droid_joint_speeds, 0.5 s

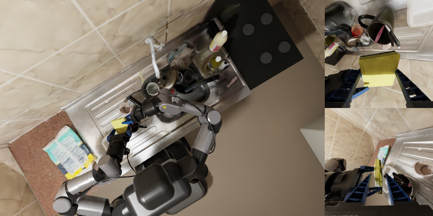R joints -59 -70 34 -105 53 -52 104, 398 -20 317, 11 91 -40, 45 -41 -79, 41. L joints -98 67 -58 -135 -104 -72 1, 374 21 288, 52 -36 -77, 26 93 -27, 85. Camera 312 -216 1423, 3 -2 -100, -51 -86 0

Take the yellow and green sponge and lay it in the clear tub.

[0.34, -0.31, -0.32, 0.04, -0.32, -0.28, -0.44, 0.59, 0.10, 0.07, -0.11, -0.04, 0.25, -0.13, -0.03, 0.29]
